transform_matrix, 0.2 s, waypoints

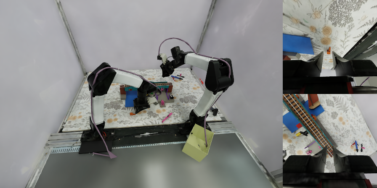R 373 -163 188, 51 50 -70, 80 -58 16, 20. L 160 59 41, 3 2 -100, -99 -16 -3, 35. Camera -381 67 707, 73 -6 -69, -8 -100 0
right matrix: 0.330 0.796 0.507 0.373 0.639 -0.584 0.501 -0.163 0.695 0.158 -0.701 0.188; gripper: 0.020
left matrix: 0.164 -0.986 0.032 0.160 -0.986 -0.164 0.015 0.059 -0.010 -0.034 -0.999 0.041; gripper: 0.035

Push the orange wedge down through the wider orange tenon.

right matrix: 0.330 0.796 0.507 0.373 0.639 -0.584 0.502 -0.163 0.695 0.158 -0.701 0.188; gripper: 0.021
left matrix: 0.155 -0.988 -0.007 0.153 -0.987 -0.156 0.042 0.068 -0.042 0.001 -0.999 0.039
